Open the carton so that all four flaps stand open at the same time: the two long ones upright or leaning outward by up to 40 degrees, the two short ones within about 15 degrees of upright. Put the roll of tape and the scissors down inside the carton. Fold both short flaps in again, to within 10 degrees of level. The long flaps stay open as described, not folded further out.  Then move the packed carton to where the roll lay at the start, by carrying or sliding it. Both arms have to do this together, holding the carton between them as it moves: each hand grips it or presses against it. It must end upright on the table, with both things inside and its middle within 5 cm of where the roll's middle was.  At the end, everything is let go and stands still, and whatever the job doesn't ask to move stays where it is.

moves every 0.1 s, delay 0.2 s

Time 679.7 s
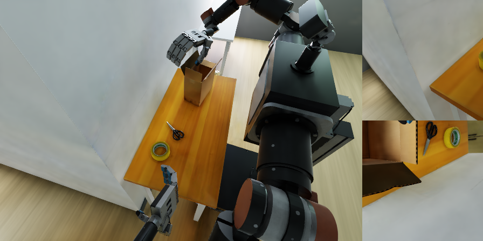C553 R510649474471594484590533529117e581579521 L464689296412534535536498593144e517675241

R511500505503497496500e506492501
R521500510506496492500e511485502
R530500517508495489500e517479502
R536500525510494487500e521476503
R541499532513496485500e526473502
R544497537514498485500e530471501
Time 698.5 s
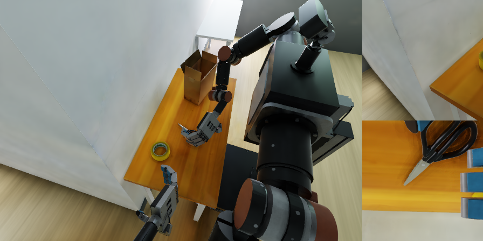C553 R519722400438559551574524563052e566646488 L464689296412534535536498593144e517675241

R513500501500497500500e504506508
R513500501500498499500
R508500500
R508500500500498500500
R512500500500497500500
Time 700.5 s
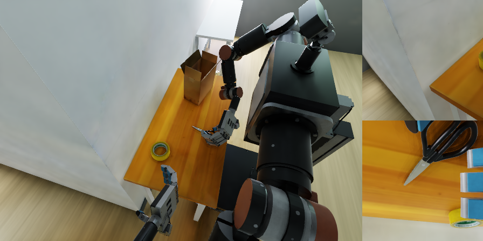C553 R546722400428559537559523577052e569648497 L464689296412534535536498593144e517675241

R513500500500497500500
R513500500500497500500
R514500500500497500500
R509500500
R508500500500498500500
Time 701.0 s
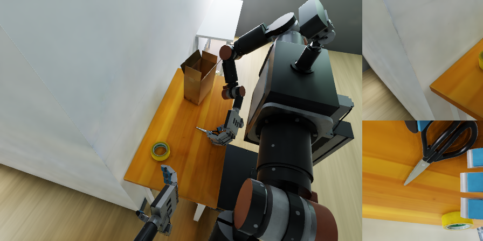C553 R554722400426559533555523580052e569649498 L464689296412534535536498593144e517675241

R512500500
R513500500500497500500
R514500500500496500500
R513500501500497500500
R514500500500497500500
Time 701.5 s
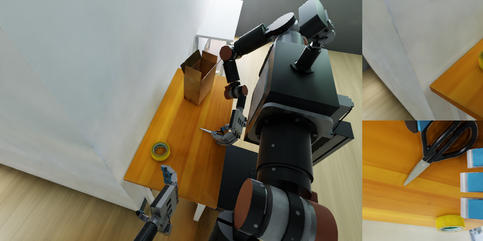C553 R559722400425559530551523583052e570649498 L464689296412534535536498593144e517675241

R508500500
R508500500500498500500
R512500500500497500500
R513500500500497500500
R513500500500497500500
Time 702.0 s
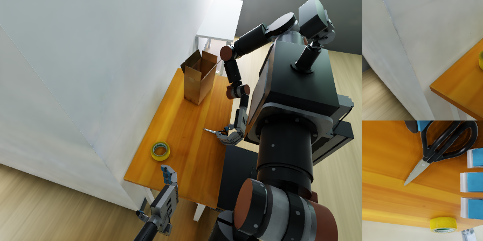C553 R565722400423559526547523585052e571650499 L464689296412534535536498593144e517675241

R514500500500497500500
R514500500500497500500
R508500500
R506504500
R508508500500498500500
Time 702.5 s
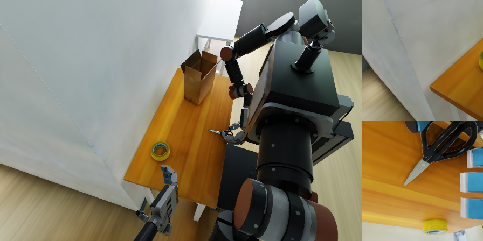C553 R572722401422559522542523588052e572651499 L464689296412534535536498593144e517675241

R505505500500498500527
R501501500500500500527
R500500500500500500511
hold
hold
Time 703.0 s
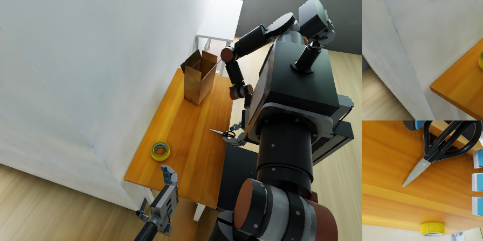C553 R575724401422559520541523588074e572652499 L464689296412534535536498593144e517675241

hold
R503502499501500503500
R505505498502500507500
R505504499501500504463
R502501499500500500463
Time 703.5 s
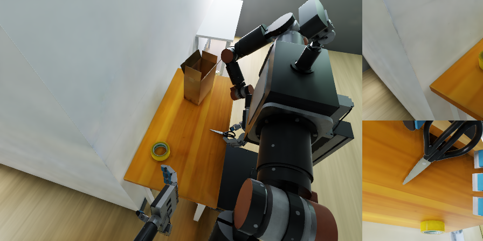C553 R575725400418554521539524589075e573654498 L464689296412534535536498593144e517675241

hold
hold
hold
hold
hold
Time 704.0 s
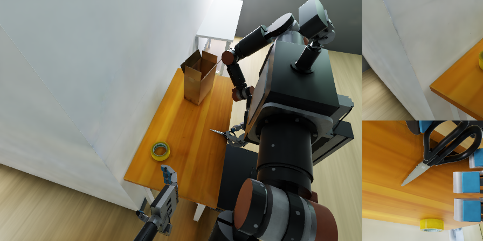C553 R576725400418554521539524589042e574655498 L464689296412534535536498593144e517675241

R500494500
R500488500
R500491501
R498491501
R496488501
R496487501
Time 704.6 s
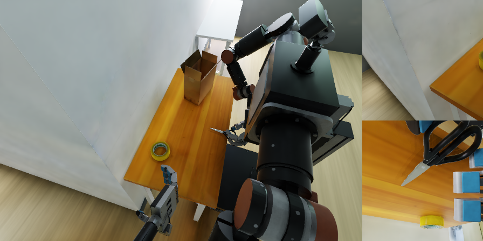C553 R576721400418554521539524589042e573654498 L464689296412534535536498593144e517675241

R496487502
R495488502
R495488501
R495487501
R497491501e494489498
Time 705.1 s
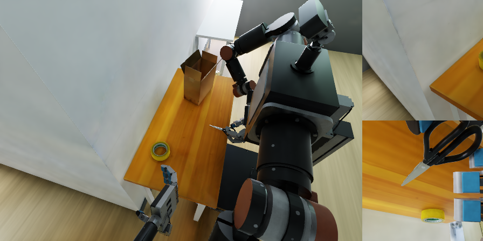C553 R573714401418554521539524589042e571649500 L464689296412534535536498593144e517675241

R499497501e496494496
hold
hold
hold
R499500500e499498499
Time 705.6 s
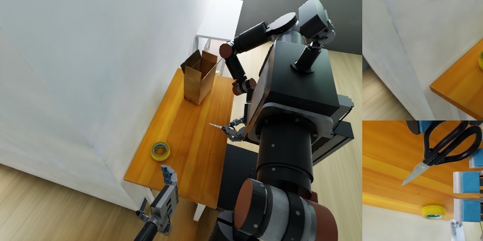C553 R572711401418554521539524589042e568644500 L464689296412534535536498593144e517675241

R494499503500502497500e496492499
R488496506500505495500e493485500
R483493508500507494500e491479499
R480492510500509491500e489472499
R477488511499511490500e489466499
R476484511498512490500e489461498
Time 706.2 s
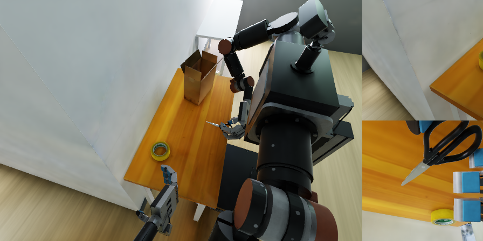C553 R567710404426562528549520585042e566637499 L464689296412534535536498593144e517675241

R477482510497512489500e491458497
R478479509497512490500e493456497
R478475507496513491500e496455495
R480473505495513490500e498454494
R482473504495513491500e501456493
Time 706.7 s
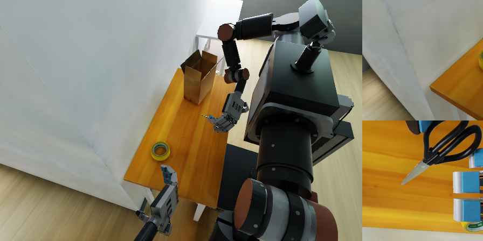C553 R555700409451578540572510569042e561616498 L464689296412534535536498593144e517675241

R485473502494512493500e503460492
R488474500494510493500e505463493
R490477499495509494500e506468493
R492480498495508496500e505475493
R495486499496505497500e504482495
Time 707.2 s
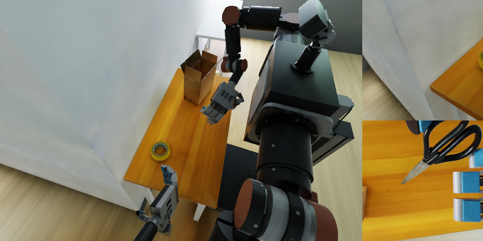C553 R547686410475589539587503549042e562595495 L464689296412534535536498593144e517675241

R497492500498503499500e503490498
R498497500e501497499
hold
hold
hold
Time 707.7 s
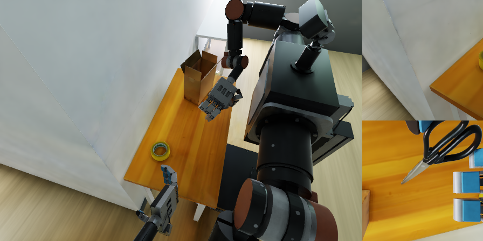C553 R546681410481591536590502543042e564587493 L464689296412534535536498593144e517675241

hold
R498499500e501498500
R494498500499500501500e501498500
R489496501497501502500e501498501
R484493502496503503500e501498502
R478491502495503504500e502497503
R475489503494503504500e502496504
R471485505493503505500e503495505
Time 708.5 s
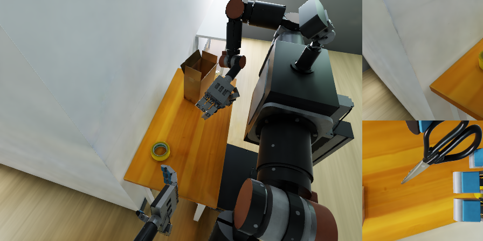C553 R540679410479593531592507540042e564586493 L464689296412534535536498593144e517675241

R469482505491503505500e503495505
R468480506491502506500e503495505
R468477507491501507500e504494505
R469474509490500507500e504493506
R470471510490498507500e505493507
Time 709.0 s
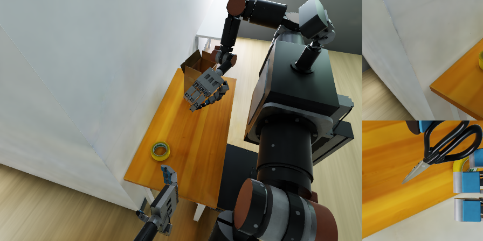C553 R523669412472594517592522533042e566584496 L464689296412534535536498593144e517675241

R473470511491496507500e505493507
R477469513492495507500e506492507
R481469515492494506500e506492507
R485469517493492505500e507492507
R490471519496490504500e507491508
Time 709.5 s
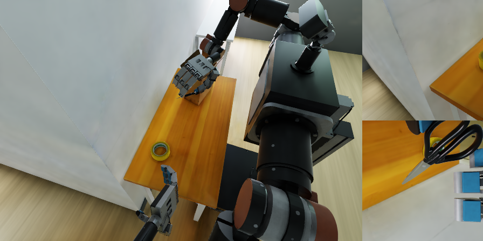C553 R509652418460592496586539533042e569580500 L464689296412534535536498593144e517675241

R495473521497490503500e508491508
R499475524498489502500e507492508
R503479527501488500500e508492507
R506482530503489499500e508491507
R509485533505490498500e508492507
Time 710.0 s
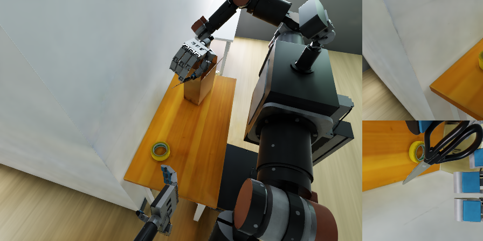C553 R507637429460589480576545547042e572576504 L464689296412534535536498593144e517675241

R512488535507490496500e509492507
R514490538508491494500e508493507
R515491541509492493500e508494507
R516492543510494492500e508494507
R517493543510496490500e508494506
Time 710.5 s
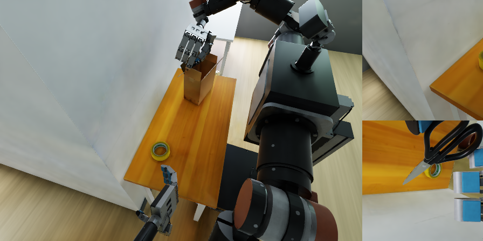C553 R514630448473595484568531566042e577571508 L464689296412534535536498593144e517675241

R518493543511497490500e507494506
R518492543511499490500e508494505
R518491542510500489500e507495505
R518491540510501490500e507496505
R517491536509503490500e507495504
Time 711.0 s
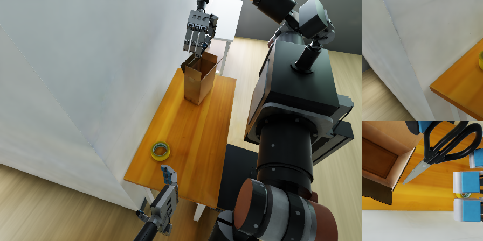C553 R525626472495600502567502574042e581568511 L464689296412534535536498593144e517675241

R517491533509503490500e506496504
R516491529508503492500e506496503
R513490524506504493500e505496503
R512492521505504493500e504498503
R509494516504503495500e503498502
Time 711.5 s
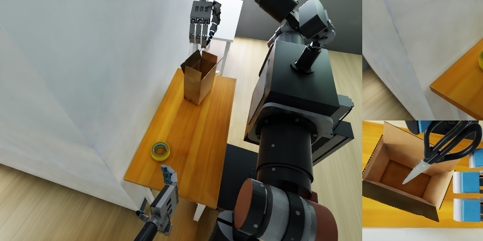C553 R534621491514597518569477569042e584566513 L464689296412534535536498593144e517675241

R507496511503502497500e502498501
R504497505e501499500
R501499502e500500500
hold
hold
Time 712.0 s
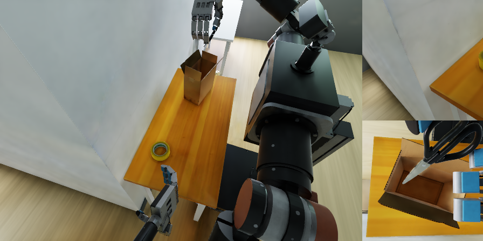C553 R538618497522595523569469565042e586565514 L464689296412534535536498593144e517675241

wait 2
R500506501
R500512501
R501513500
R501513500
R500513500
R500514500
